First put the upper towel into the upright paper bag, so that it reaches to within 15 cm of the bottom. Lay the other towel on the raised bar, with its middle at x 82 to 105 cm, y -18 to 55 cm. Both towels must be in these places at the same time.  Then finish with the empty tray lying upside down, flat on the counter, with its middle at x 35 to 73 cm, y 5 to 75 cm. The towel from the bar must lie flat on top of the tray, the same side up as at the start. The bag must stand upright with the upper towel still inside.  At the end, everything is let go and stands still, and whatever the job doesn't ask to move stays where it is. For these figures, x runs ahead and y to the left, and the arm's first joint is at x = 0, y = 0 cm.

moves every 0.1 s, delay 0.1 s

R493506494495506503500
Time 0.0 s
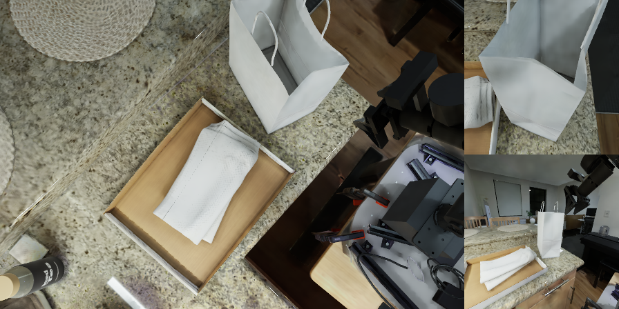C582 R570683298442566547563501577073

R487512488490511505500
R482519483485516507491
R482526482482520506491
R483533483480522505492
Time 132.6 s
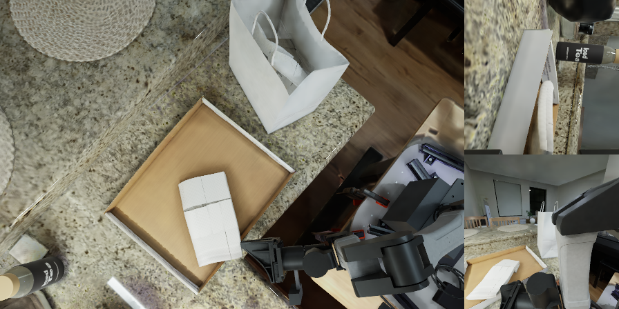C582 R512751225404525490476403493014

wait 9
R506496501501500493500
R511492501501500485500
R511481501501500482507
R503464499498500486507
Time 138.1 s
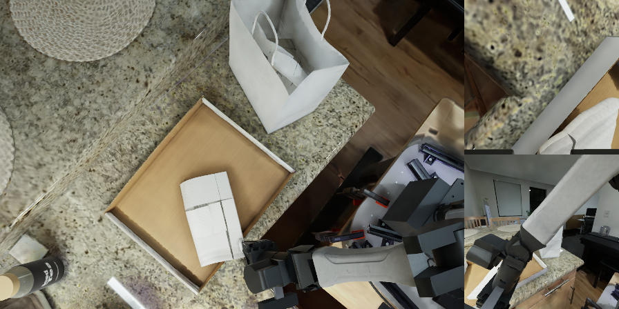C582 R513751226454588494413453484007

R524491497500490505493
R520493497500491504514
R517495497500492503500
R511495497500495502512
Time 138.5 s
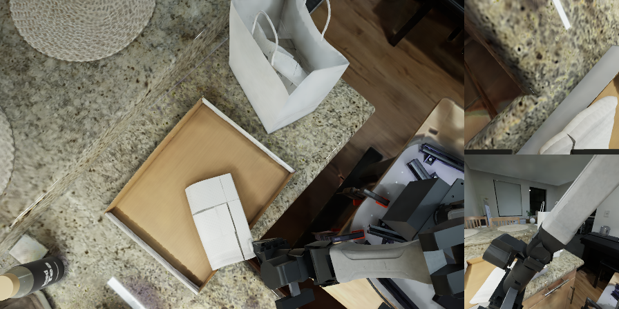C582 R519750225451586489416450479015

R508493498500496502500
R505492499500497502500
R505492499501498502500
R505492500501498502500
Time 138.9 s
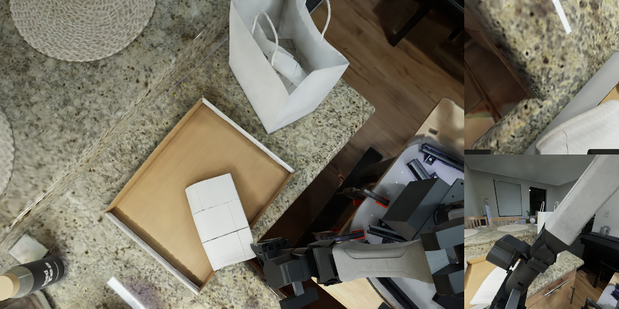C582 R520751225451586488417450477019

R505492500501498502500
R508486501501499506508
R510483502500500508508
R516485504500502512512
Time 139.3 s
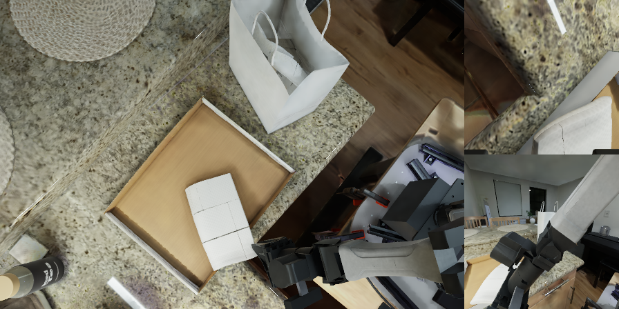C582 R522747225446583487420445477028

R519488505500504515507
R524501505501505516515
R526511505501506514510
R523516506502506509505
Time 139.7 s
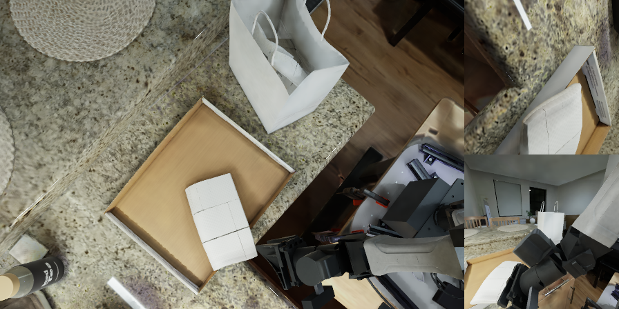C582 R525742225429569485434428479043

R520518507502507507509
R515518506501507508509
R515523506501506504506
R516529507502506501508
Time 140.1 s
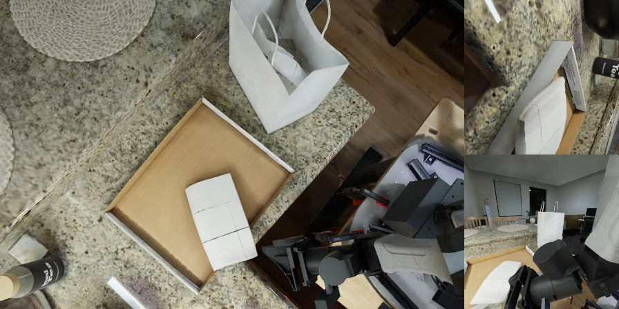C582 R529742226417555486448417483056

R511526506502505502508
R508523505502504500506
R508524505502504499509
R506522504501504502509
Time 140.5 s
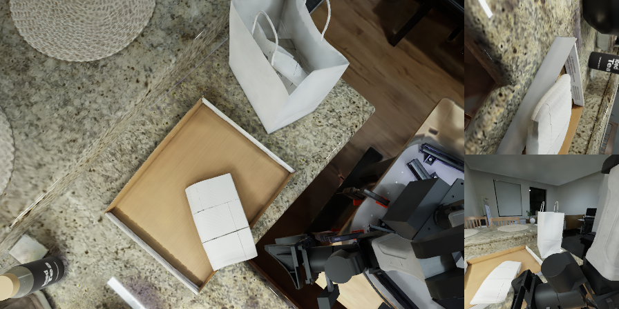C582 R529745226414549488453413484068

R506521504501504500506
R509522504502504496500
R508517504502503496500
R506514503501503497500
